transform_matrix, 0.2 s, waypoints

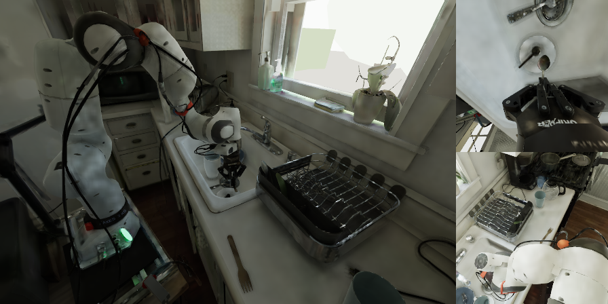R 453 -156 -29, -11 -17 -98, 88 -48 -2, 6. Camera -3 -599 553, 58 60 -54, 72 -70 0
matrix: 0.465 0.879 -0.110 0.453 0.862 -0.477 -0.171 -0.156 -0.203 -0.015 -0.979 -0.029; gripper: 0.006

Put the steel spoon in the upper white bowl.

matrix: 0.482 0.870 -0.109 0.464 0.848 -0.494 -0.194 -0.155 -0.222 0.001 -0.975 -0.061; gripper: 0.000
